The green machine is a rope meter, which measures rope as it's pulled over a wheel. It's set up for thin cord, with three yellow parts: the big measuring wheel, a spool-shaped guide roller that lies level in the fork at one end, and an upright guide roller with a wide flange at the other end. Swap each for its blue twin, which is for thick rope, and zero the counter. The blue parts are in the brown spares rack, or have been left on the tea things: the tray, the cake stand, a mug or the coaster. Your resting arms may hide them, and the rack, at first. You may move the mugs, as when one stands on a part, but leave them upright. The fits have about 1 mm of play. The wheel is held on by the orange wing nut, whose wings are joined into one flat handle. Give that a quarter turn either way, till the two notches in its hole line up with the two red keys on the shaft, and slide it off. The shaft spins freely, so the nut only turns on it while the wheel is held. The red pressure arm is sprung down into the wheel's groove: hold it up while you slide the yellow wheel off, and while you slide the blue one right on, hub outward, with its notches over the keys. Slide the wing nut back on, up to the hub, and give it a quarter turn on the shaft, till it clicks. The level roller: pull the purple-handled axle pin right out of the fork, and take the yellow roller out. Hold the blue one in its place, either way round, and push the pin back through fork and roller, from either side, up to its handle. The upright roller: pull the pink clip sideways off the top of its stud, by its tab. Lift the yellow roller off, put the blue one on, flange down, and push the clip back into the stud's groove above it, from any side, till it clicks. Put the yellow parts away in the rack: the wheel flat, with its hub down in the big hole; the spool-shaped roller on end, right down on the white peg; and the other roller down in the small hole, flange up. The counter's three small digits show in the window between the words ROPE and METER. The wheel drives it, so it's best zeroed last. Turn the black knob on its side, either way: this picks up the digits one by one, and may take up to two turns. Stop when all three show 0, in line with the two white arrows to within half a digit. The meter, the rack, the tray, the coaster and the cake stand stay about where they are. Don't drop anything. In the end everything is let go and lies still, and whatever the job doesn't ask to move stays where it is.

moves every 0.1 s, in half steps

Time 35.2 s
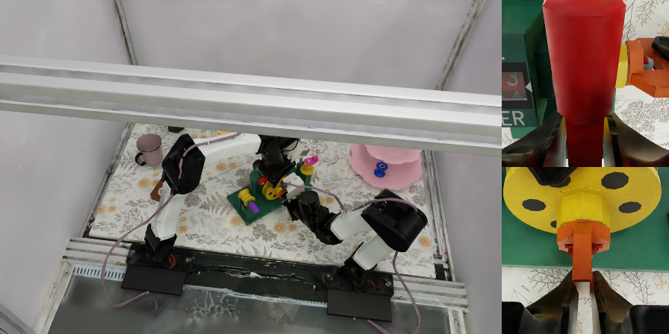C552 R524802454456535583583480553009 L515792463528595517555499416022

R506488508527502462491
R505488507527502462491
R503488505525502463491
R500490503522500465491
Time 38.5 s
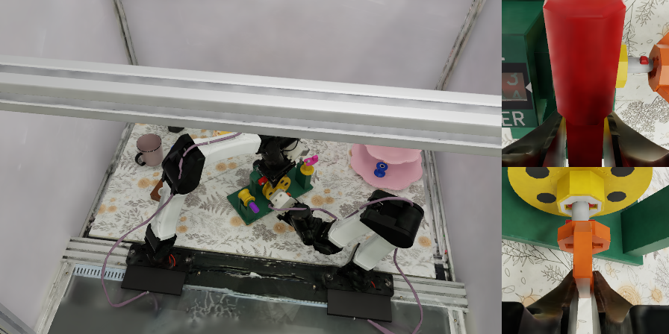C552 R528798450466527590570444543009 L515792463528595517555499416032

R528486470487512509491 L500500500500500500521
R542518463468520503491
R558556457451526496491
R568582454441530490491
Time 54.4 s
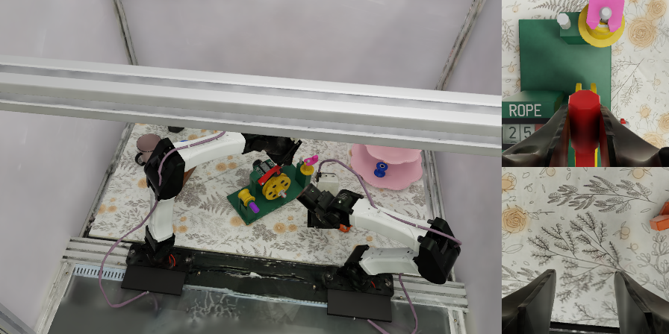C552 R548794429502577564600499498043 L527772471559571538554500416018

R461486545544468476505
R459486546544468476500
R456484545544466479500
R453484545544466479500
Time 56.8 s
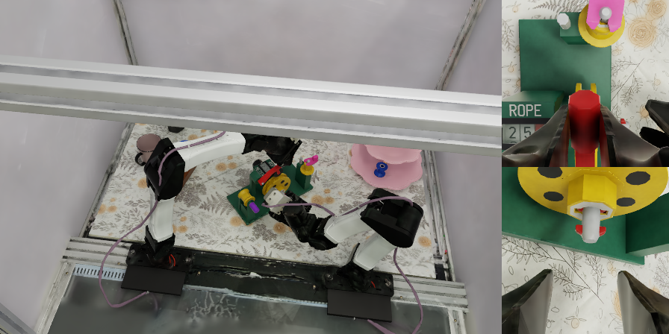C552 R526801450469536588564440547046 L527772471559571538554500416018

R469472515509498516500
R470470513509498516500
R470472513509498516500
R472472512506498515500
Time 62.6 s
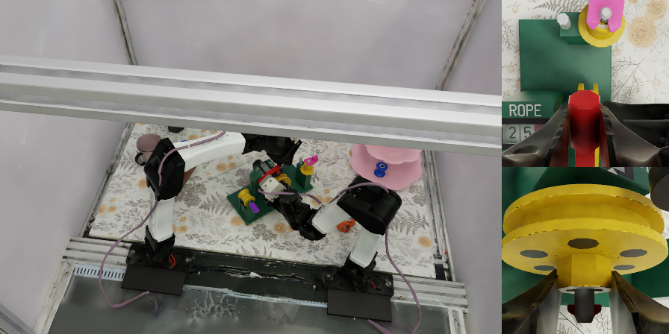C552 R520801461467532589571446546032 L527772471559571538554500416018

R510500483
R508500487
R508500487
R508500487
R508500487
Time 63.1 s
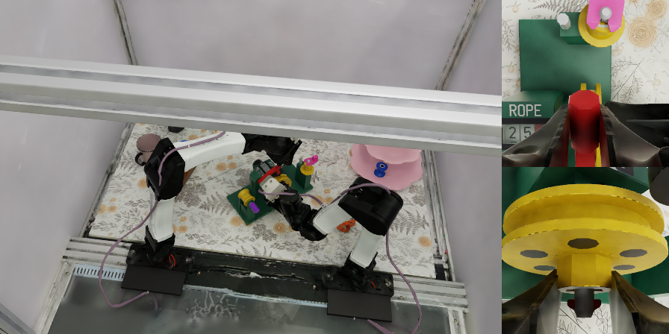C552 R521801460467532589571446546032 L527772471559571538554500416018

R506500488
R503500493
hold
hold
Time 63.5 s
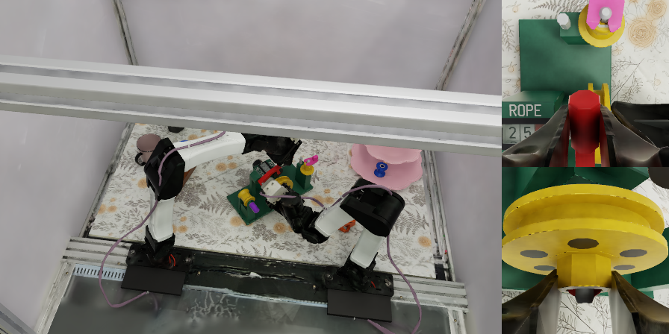C552 R521801459467531589571446545032 L527772471559571538554500416018

hold
hold
hold
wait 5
R505500494
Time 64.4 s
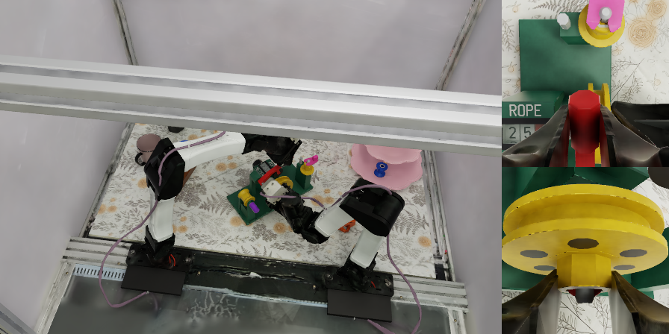C552 R521801459467531589571446545032 L527772471559571538554500416018

R515502482
R524504468499502498490
R533504457
R544512447495502493490
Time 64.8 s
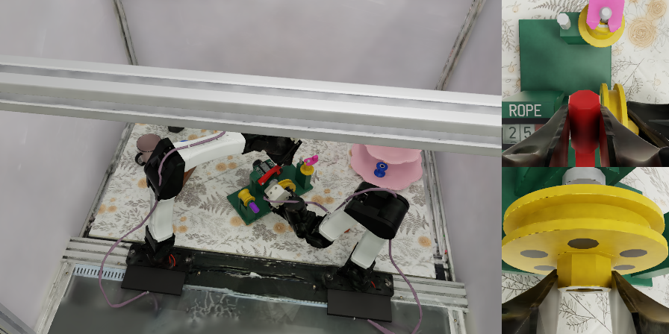C552 R524801455467530590571446544032 L527772471559571538554500416018

R547518442493502490490
R538490449494502495490 L495516496492500513490
R529464458497500500490 L487530492484500526490
R542450466486508500490 L488538496480500534490
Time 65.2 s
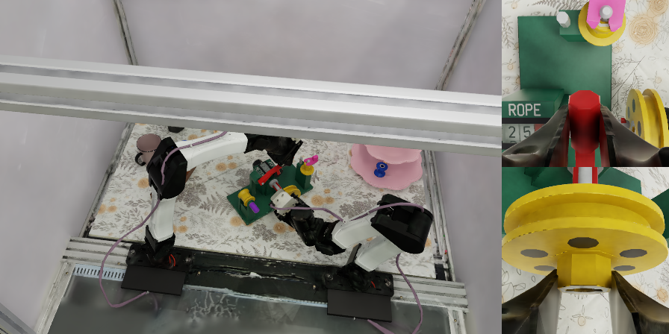C552 R527798448464529589571447546032 L528773471558573537554500416018

R568454472474518494490 L486542498476500536490
R591478473457526484490 L494536502480500531490
R601494470447526476490 L502528506483500524490
R611516463439526472490 L501518504488500518521
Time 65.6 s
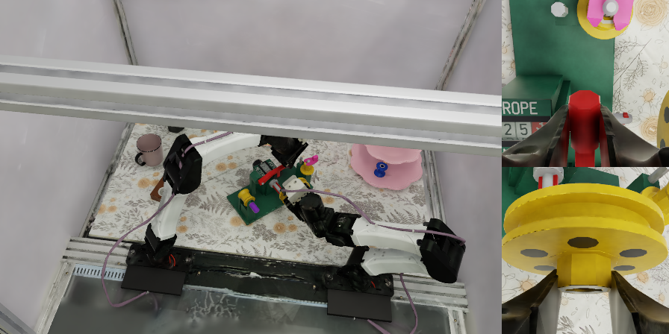C552 R534784445468535588578457546032 L529778471545584530555500416018

R614528454433524471490 L500510503492500510521
R612526448433524474490 L500502503497500502519
R610518445433524478490 L482510495495504511500
R606512442434524483490 L470522492494504516500
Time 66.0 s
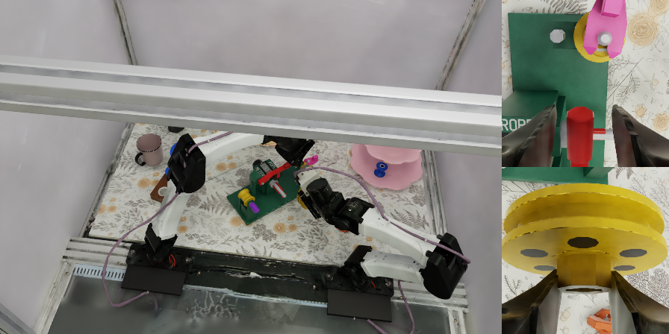C552 R547784442481559579581464546032 L533776473549581531556498417038

R604508439436522486490 L466524490494506519500
R597508437435520487490 L450500481494504519500
R593508434436518489490 L436474474495504521500
R566510441449508490490 L441472475495504518500
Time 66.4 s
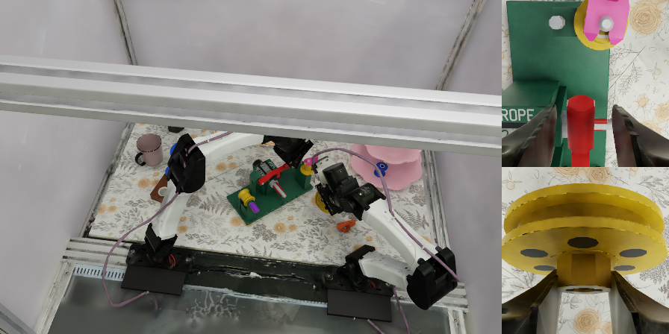C552 R561783438493576564588474541032 L531776472546584529556499417038

R557512443454504491490 L423462491507502520500
R553510443457502491490 L403460507514498524500
R558502447458506493490 L382460520521496529500
R549496458467504494490 L395474518517496527500
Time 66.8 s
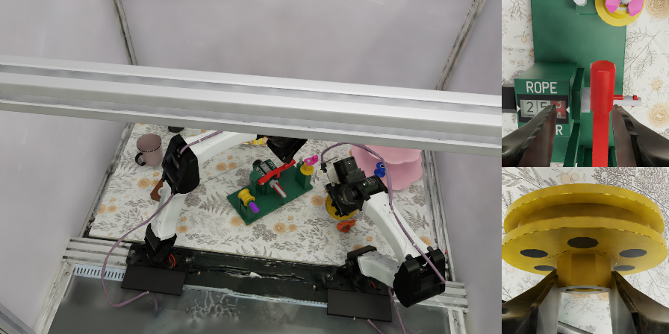C552 R568784434497586552590479539032 L523769473543584534556505417038

R545496456467502494490 L388490518516494533500
R546502451461502493490 L385500517518494536500
R552500449457506494490 L376504519520492542500
R562500446455510495490 L367496523525492543500
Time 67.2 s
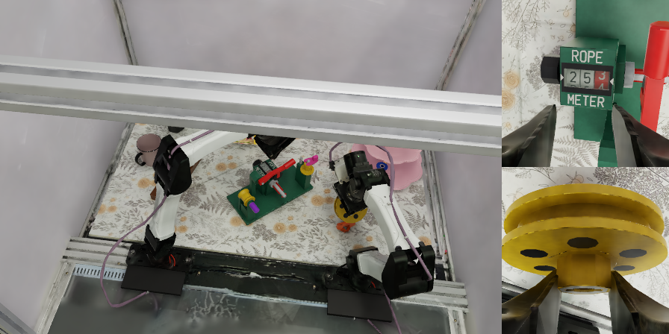C552 R575785432501592540591482537032 L513768477533584543557518420038

R562502442453510496490 L365486527528492544500
R555500442456508497490 L372490524526492540500
R554502438454506498490 L374492525529492541500
R554500438451508500490 L374496525530490543500
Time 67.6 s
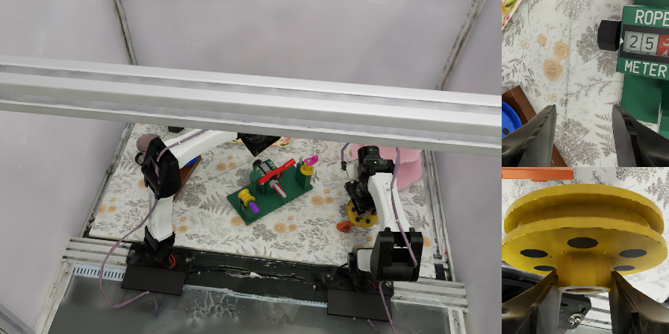C552 R584787429506597524594486531032 L498767480520582554556535425038

R550500438454508501490 L387498521528492539500
R551502437451508500490 L387494523530490540500
R553502433450508501490 L384494526534490542500
R544498437454506501490 L397496521529490538500
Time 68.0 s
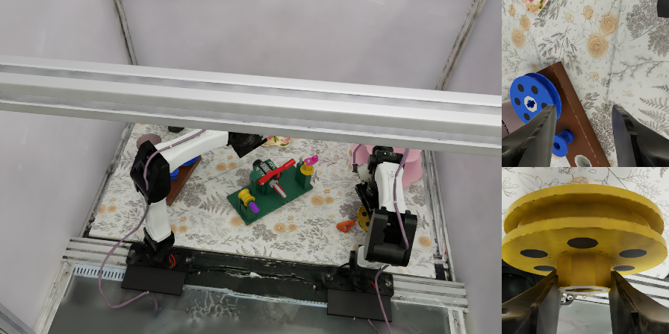C552 R592790426507600507596492526032 L486767483508576564552552432038

R552500434451510500490 L393496522533490540500
R557500431446510499490 L391496523536488541500
R546494436454508501490 L405500515528490536500
R554500430448512500490 L400498514530488540500
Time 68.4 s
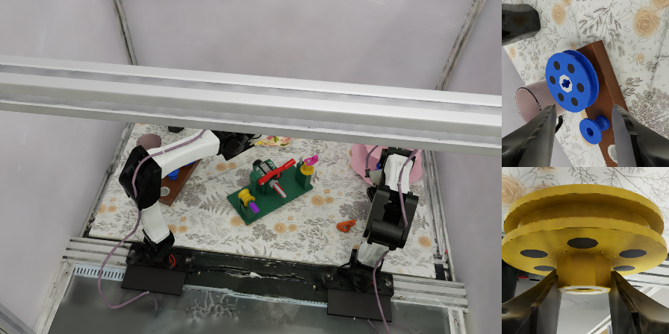C552 R600794423507599491598495519032 L475768486496567574546567442038

R554500428447512501490 L401498516536488541500
R558518437450512498490 L388512511541486547500
R557536445456510497490 L383514507543484551500
R533540457469502497490 L391510508545482549500
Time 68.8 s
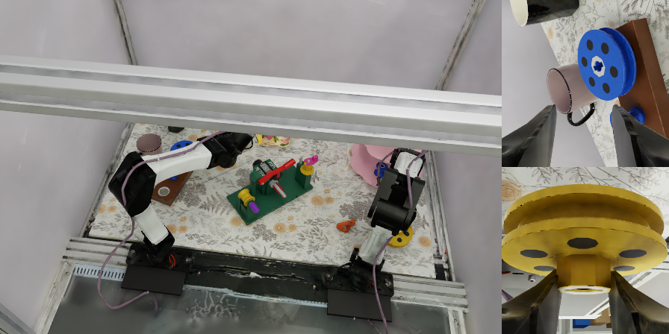C552 R609800421508597477599495512032 L462773487484553583535582455038

R514542461476498500490 L397508506546482548500
R498540452476498504490 L402512500548482547500
R494536450477498506490 L406516495548482547500
R493526449477498506490 L415522491548482544500
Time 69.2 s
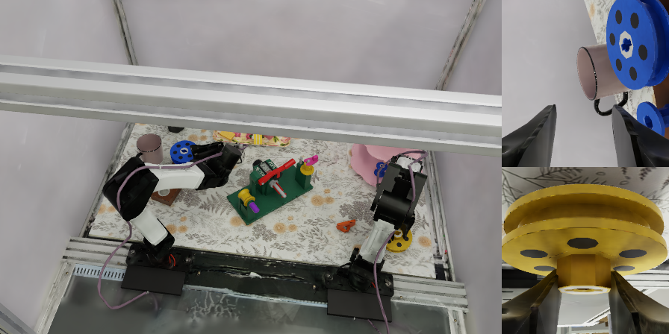C552 R610809421509597476599494512032 L450780487472532591518594472038

R493518449476498507490 L429520489545482539500
R493506449476498507490 L446512489538484530500
R492502447474498508490 L463510492529486516500
R489500442474498508490 L473506492525486504500
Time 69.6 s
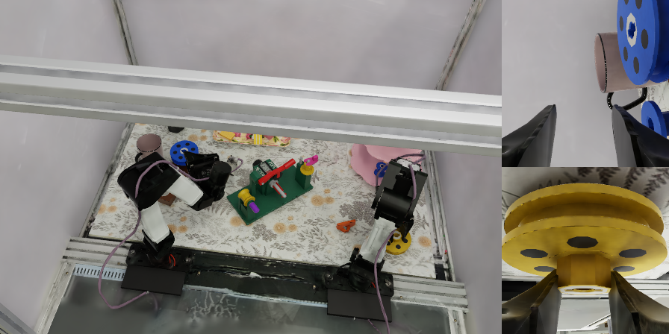C552 R610812421509597476599494512032 L444786487467514594506599488038

R489502442472498510490 L477508492517488500500
R489504442472498510490 L475520488508488504500
R487504440472498510490 L472522485503490508500
R487504440472500510490 L472526485500490510500
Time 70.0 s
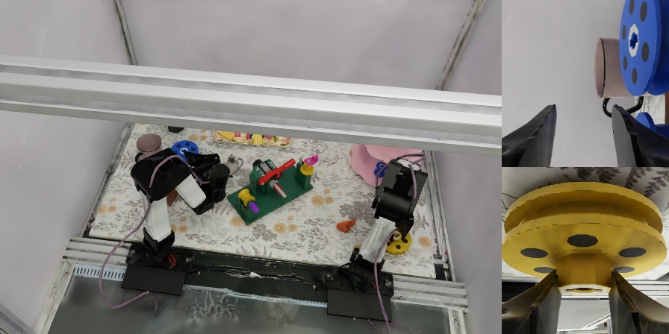C552 R610812421509597475599494512032 L445788487467508594510599495038

R487504440472500510490 L471530484495490513500
R487506440472500510490 L471528484494490512500
R487506440472500510490 L471526484494490512500
R486508439472500510490 L470528482492490513500
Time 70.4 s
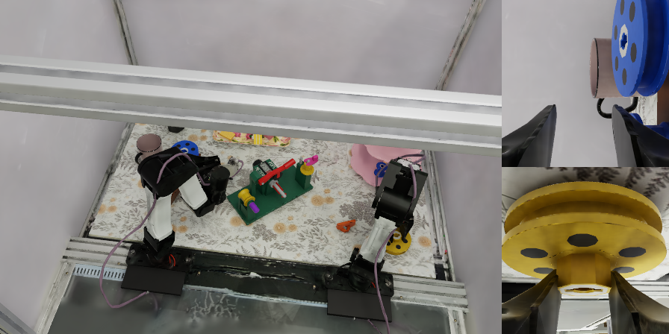C552 R610812421509597475599494512032 L445790487466507594509599495038

R486508439472500510490 L470526482490490514500
R486506439472500510490 L470522482492490513500
R486506439472500510490 L470516482494490512500
R486506439472500510490 L470516482494492512500
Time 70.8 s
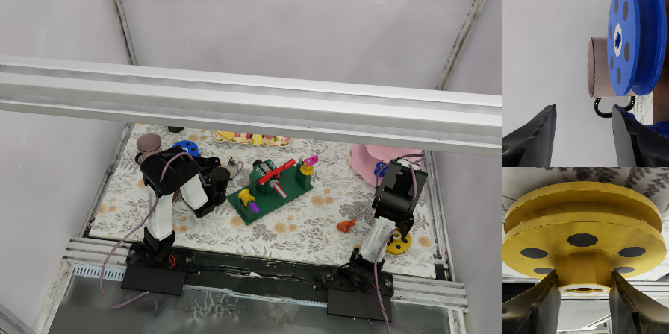C552 R610812421509597475599494512032 L445791487466507594509599495038

R486506439472500510490 L470516482492492513500
R486506439472500510490 L471516484492492513500
R486506439472500510490 L476514487492492513500
R485506440472500510490 L484510492494494509500
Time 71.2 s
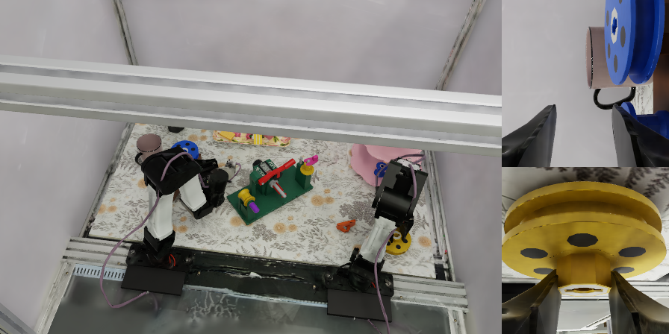C552 R610812421509596475599494512032 L442792486463508593507600494038

R486506439472500510490 L491506494496496508500
R486506439472500510490 L495504496496498505500
R485506440472500510490 L499504498
R485506440472500510490
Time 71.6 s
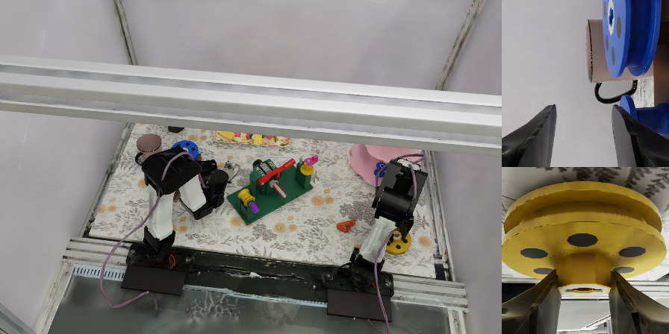C552 R610812421509596475599494512032 L441793485462508592504600493038

R486506439472500510490
R486506439472500510490
R500500500500500500490 L500500500
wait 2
R502500496
R502502496 L503514508504502495507
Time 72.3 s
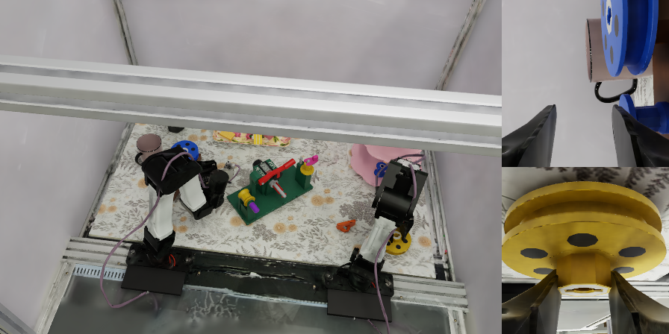C552 R610812421509596475599494512032 L441793485462509592503600492038

R502504496 L505528518509504491507
R502504496500502500520 L505540528507504493507
R502504496500502500520 L506538537505506494500
R502504496498502501519 L511514546507506493500
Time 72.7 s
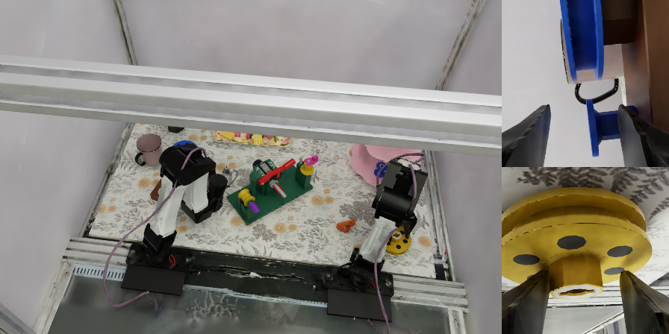C552 R612813423512597478599490512050 L438802487460510591500599489046

R492500481492500506500 L516498557508506490500
R489500481492502506500 L519490555509506489500
R489500481492500506500 L517490549509508491500
R484476474489500508500 L514494537505508494500
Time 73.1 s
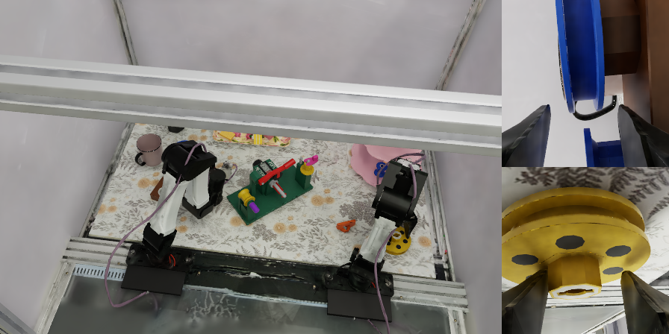C552 R612813423512597478599490512051 L438802492460510591502599490046

R483458468485500510500 L512494531505506494500
R481446467485500510500 L514488527507506493500
R487436478490500507500 L517488525507506493500
R495434489496500501500 L517488520507506495500
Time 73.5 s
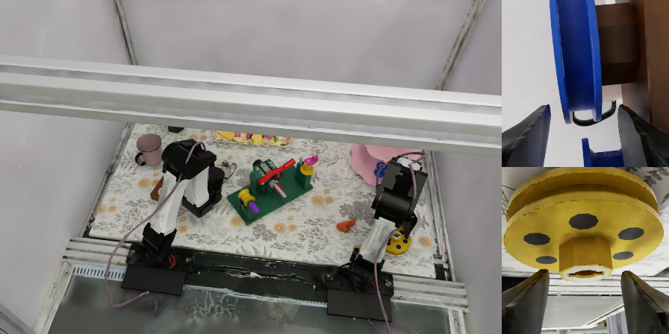C552 R611809422509597476599494512051 L437803494460510591502599490046

R498438494 L517488517507506495500
R500444493497500500500 L516490516505504494500
R499450491 L516490516507504493500
R496458488 L513490515507504493500
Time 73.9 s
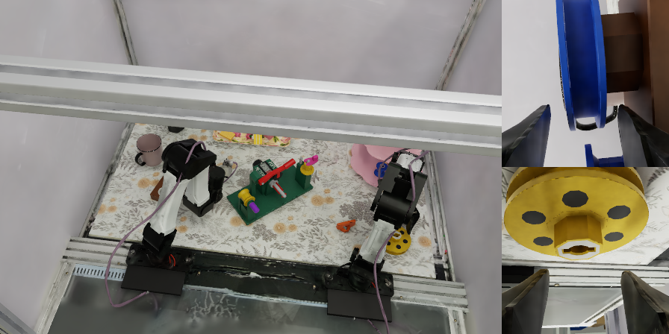C552 R611805423510597477599493512051 L439802495461509592503600491046

R495464486 L509494509504504495500
R495468486 L503496505
R495470486
R496470488
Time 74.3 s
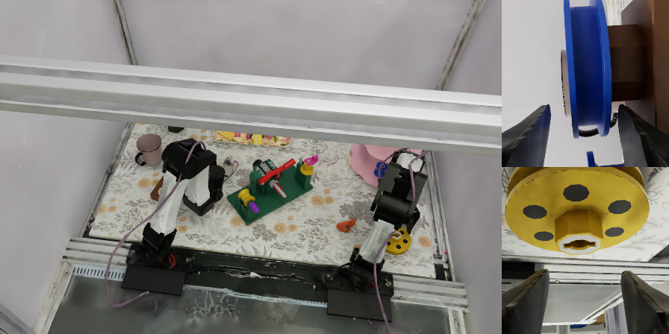C552 R611804423509597476599494512051 L439802496462509592504600492046

R498472490 L500498500502498499460
R498474490 L500498500502498499460
R496482488 L499498498500498500467
R496492488 L499500498500498500479
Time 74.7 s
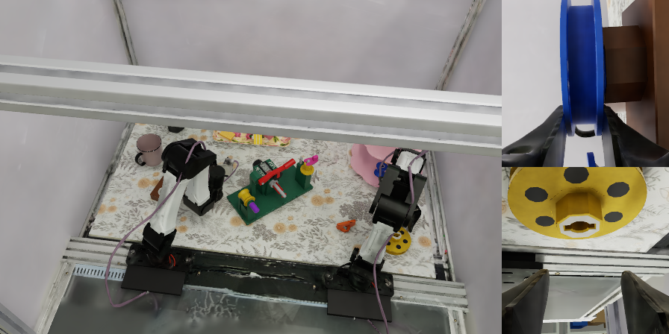C552 R611801422509597476599494512051 L440802496463509592504600492022

R499498491 L499500498500498500479
L499500498500500500479
hold
R504502502
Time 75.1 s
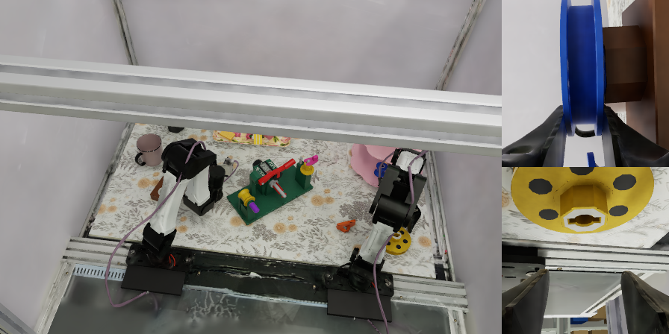C552 R610801421509596475599494512051 L440802496462509592504600492022

R504502502 L499494498
R504502502 L499490498
R504502502 L499486498
L499480498
L499480498
L499482498
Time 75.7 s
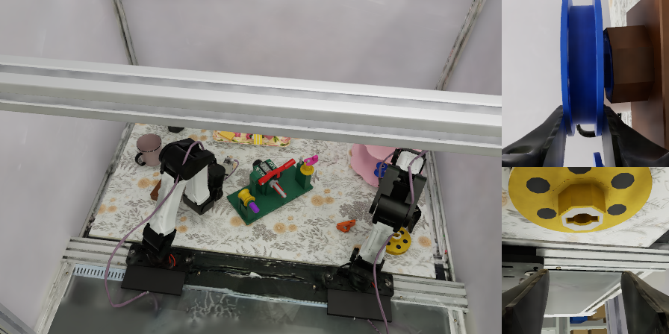C552 R611800421509596475599494512051 L440800497463509592504600491022

L499488498
L498494497
L498494497
L499492498
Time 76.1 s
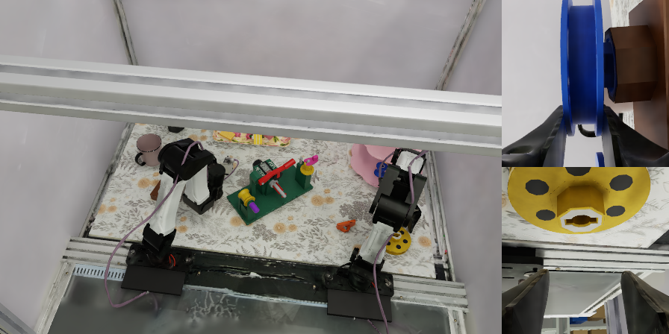C552 R611801422509596475599494512051 L440800497463509592504600491022

L499494498
L498496497
hold
L498502497
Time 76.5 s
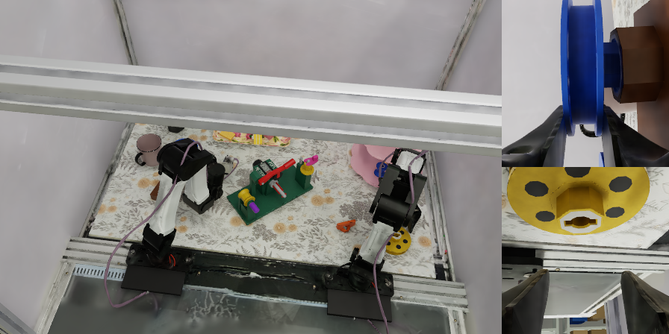C552 R611801422509596475599494512051 L440799497463509592504600492022

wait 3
R472488505506500508500 L499496498498498501490
R443476513510498515500 L498494497496498505490
R419466518515498521500 L496490498493498507490
R400456521518498529500 L498472497496498505490
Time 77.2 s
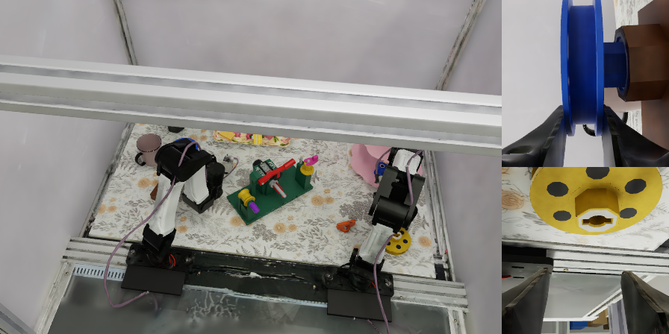C552 R606798424507598479599496513051 L439797496462509592504600492022

R393452519519500533500 L500458497498500501490
R393452514515502536500 L503446498502500499490
R392452513514502537500 L513444494499504491490
R390452511515502538500 L524450488494508487490
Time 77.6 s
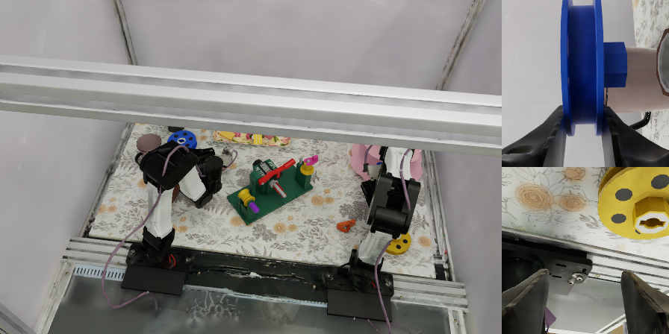C552 R594792428495599488599507515051 L439787496462507592509600496022

R392450513515502538500 L533454484490512482490
R390448514515502538500 L546460485488518479490
R389446517516502540500 L552466488487520478490
R392448517516502540500 L558472489486522476490
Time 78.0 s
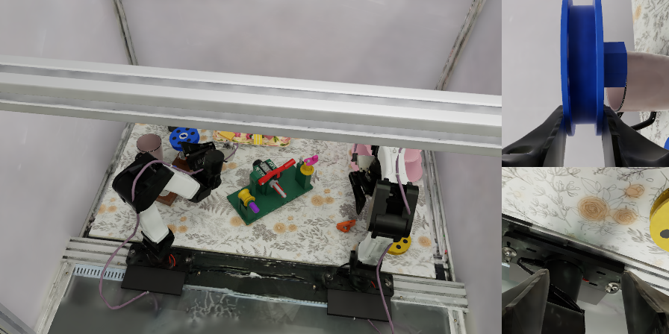C552 R581786432482598496597519517051 L443778492469511594521598495022

R394446516515502543500 L560472487486522473490
R393444519515500543500 L558472486485522472490
R393442519517500542500 L557470484487522470490
R384434523521500547500 L564462480486524466490
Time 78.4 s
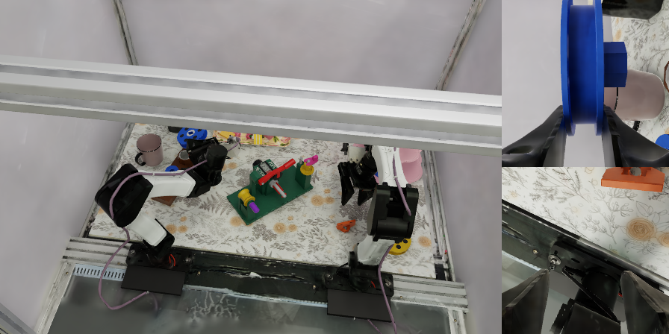C552 R568779436467594502593532519051 L450771489480518596535593490022

R375424527522500553500 L570454475488526462490
R370416538527498556500 L576446473487528458490
R367412544530498560500 L577442470488528455490
R372410548530498560500 L577444470487530453490
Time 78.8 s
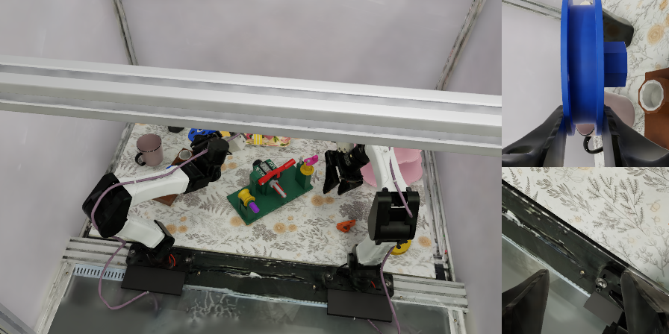C552 R555771440452587510586545523051 L458762486494521597550585484022

R375408549531498561500 L577448468487530453490
R380402552534496562500 L579448466487530453490
R383398553534496562500 L581448465488530452490
R392396552535494561500 L579446466488530452490
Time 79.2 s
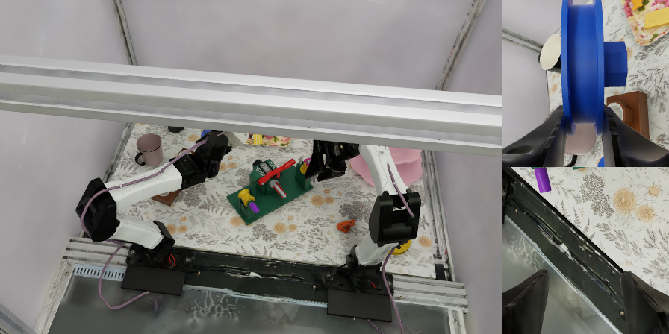C552 R538761448432571521573562528051 L468753481514524596567569473022

R401396550536494558500 L576448469489528454490
R420410539532492549500 L563456475492524461490
R423410537532492549500 L565454474492524461490
R424410534532490549500 L568450472494524460490
